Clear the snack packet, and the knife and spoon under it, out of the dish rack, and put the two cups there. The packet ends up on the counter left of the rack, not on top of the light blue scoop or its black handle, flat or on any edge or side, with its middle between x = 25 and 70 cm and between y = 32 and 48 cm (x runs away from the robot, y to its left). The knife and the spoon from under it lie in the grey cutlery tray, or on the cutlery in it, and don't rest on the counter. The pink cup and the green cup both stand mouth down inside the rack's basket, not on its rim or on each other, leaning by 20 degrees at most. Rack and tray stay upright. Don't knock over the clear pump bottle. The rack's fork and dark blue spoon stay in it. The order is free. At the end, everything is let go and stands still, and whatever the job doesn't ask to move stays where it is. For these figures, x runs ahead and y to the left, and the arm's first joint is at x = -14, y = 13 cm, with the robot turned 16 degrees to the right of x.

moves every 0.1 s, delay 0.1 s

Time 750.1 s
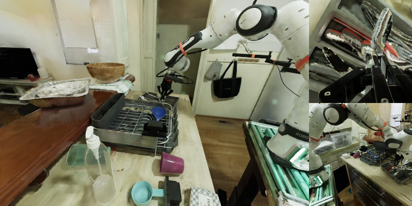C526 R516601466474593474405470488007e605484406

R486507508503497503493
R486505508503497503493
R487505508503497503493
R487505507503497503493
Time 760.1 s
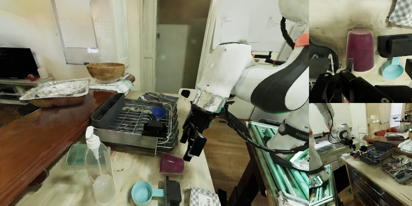C526 R526589328474596490492487401080e621448350

R504535505497502513500
R499536507499501513500
R495536507501501511500
R492536507503501509500
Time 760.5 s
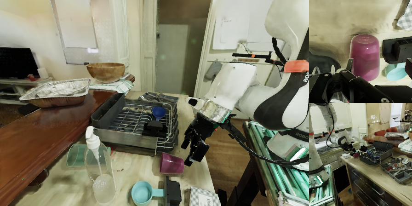C526 R528597330462592488492483402080e612452352

R493527506503501506500
R490525505504501504500
R487521505505500502500
R486519505505500502500
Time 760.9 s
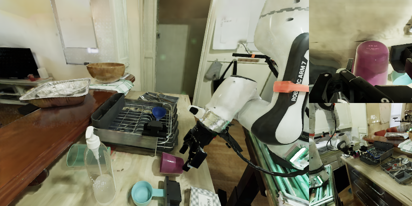C526 R527605332458590490491485401080e603458351

R487518503505500502500
R489517503504500502500
R491516503504500502500
R492515503504500502500
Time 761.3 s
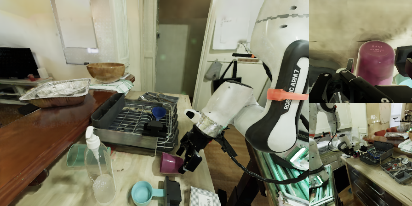C526 R524609332458591493491488401080e599461348

R493513503504500502500
R493512503503500502500
R494512503503500502500
R495510503
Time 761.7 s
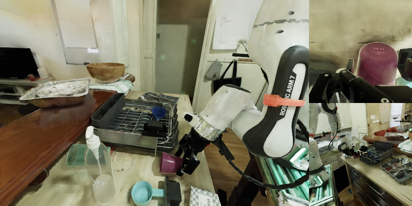C526 R523611332458591494491490401080e596463346

R496508504
R497506503
R497505503
R498504503502500502460
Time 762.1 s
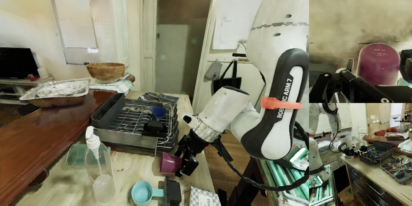C526 R522613332458591495491490401080e595464346

R498504503502500502460
R499504502501500501460
R499504501501500501460
R500503501500500500460
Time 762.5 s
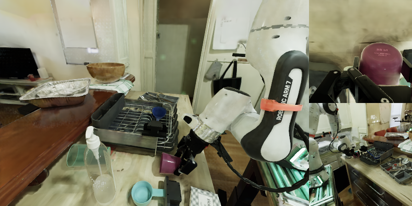C526 R522613333457590496491491401063e594465346

R500503501500500500460
R500503501500500499460e499501497
R500503501e499501497
R501503501
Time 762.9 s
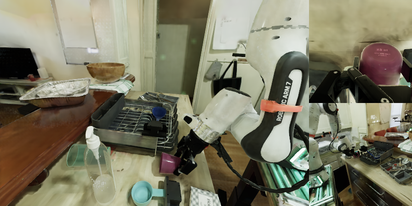C526 R521613333456590497492492401063e594465345

R502503500
R502503500
R502503500
R503503500
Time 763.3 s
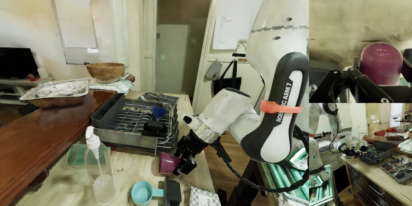C526 R521613333456590497492493401063e594465344

R503503499
R503503499
R503503499
R503503499
R503503499
R503503499
R507495499497501499490
R510487498496501499490
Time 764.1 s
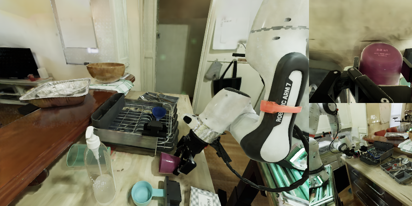C526 R521613333456590497492492401063e594465345

R515477495494500498490
R520468491493500497490
R523457489493499495490
R524449488493499493490
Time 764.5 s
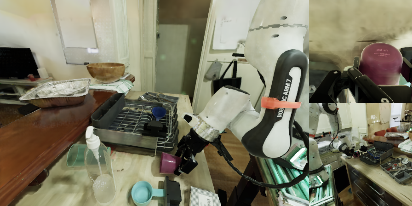C526 R522611332457590493492488401063e596463348

R522442488496498489490
R520438491499498485490
R509436497505498484490
R498434502509498484490
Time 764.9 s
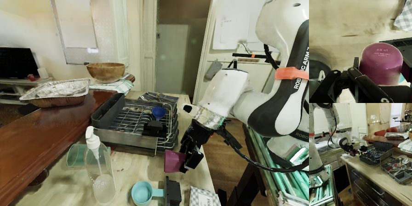C526 R525599326467593485493482402063e609454353

R489433504509500488490
R485431502506501491490
R481431504499506494490
R479433507492510496490
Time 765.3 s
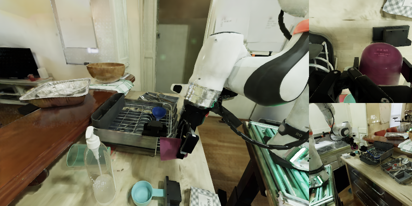C526 R519581326478597490492488401063e622448350

R477440514485516496490
R475447521481520495490
R475457527478523494490
R475465529477524493490
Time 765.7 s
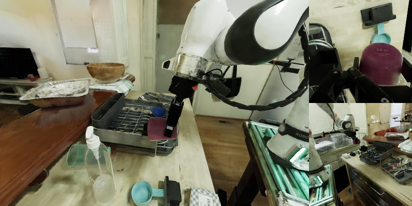C526 R510565330478595479473474407063e627447349

R474473529476525493490
R472479528475525493490
R471485527474526493490
R469488528474527492490
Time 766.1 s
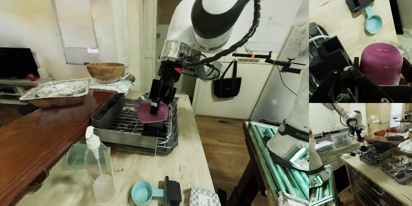C526 R502557340475590464449456426063e624447354

R469492528473527491490
R469494527473527491490
R470497526473527490490
R471499525472526490490
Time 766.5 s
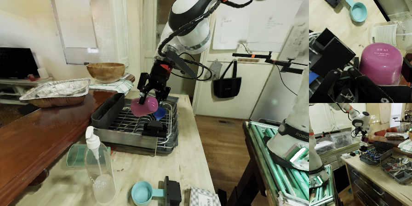C526 R493557351468581451428446456063e617451361

R472501524472526490490
R473502523472526489490
R474504523472526489490
R475504523472525489490
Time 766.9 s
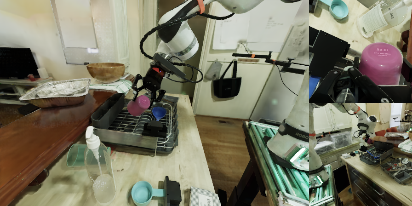C526 R485561361460571442416447492063e610456368

R475505523472525489490
R475505523471526489490
R474506524471526489490
R474506524471526490490
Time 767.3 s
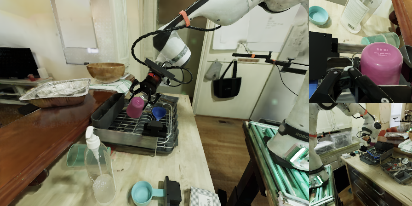C526 R479567370451560437414458528063e604462376

R472507525472526490490
R470508525472526491490
R468509524474525492490
R466510523476524494490
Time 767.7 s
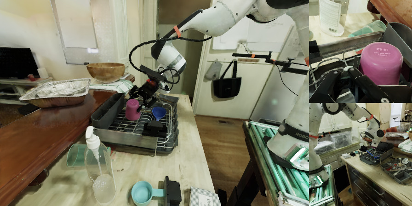C526 R473573379439550438422478559063e599469382

R465515520480520495490
R464518517483517497490
R470518511488512498490
R475516507492508499490
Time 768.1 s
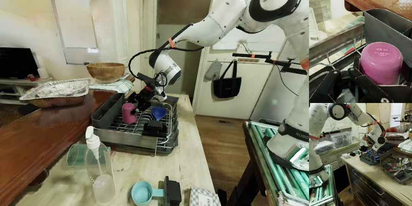C526 R466582385430543443434494575063e594477387

R481510502494505500490
R485504500496504501490
R487498499497503501490
R489495498498502501490
